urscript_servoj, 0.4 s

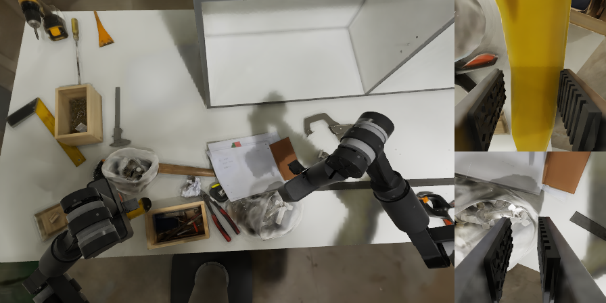R joints -41 67 50 -101 52 121 19, 464 -260 193, 0 0 -100, 51 -86 1, 17. L joints -110 -100 140 -114 -13 142 4, 391 213 155, -7 11 -99, -90 -44 2, 35. Camera 381 -52 870, 25 -3 -97, -1 -100 3
servoj([-0.7206, 1.1734, 0.8750, -1.7568, 0.9118, 2.1188, 0.3302]) # right
rq_move(200) # right
servoj([-1.9214, -1.7537, 2.4453, -1.9816, -0.2266, 2.4700, 0.0774]) # left
rq_move(143) # left

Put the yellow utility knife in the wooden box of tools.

rq_move(204) # right
servoj([-1.8845, -1.8992, 2.6098, -1.9022, -0.2097, 2.5121, -0.1758]) # left
rq_move(198) # left
